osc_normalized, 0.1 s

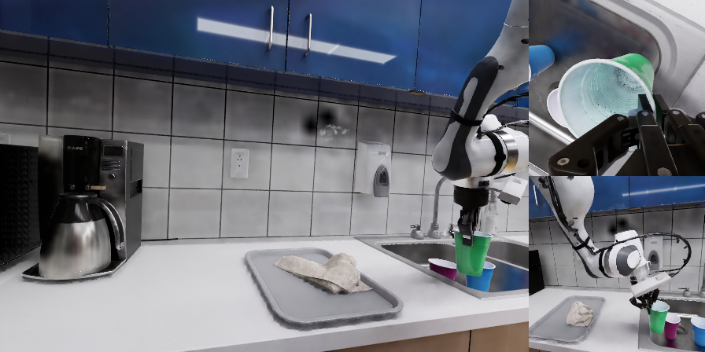R 468 -319 129, 15 -26 -96, -41 86 -29, 9. Camera -61 439 311, 96 -28 -4, -27 -96 5

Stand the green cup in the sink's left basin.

[0.006, -0.046, -0.028, 0.000, 0.000, 0.000, 0.78]
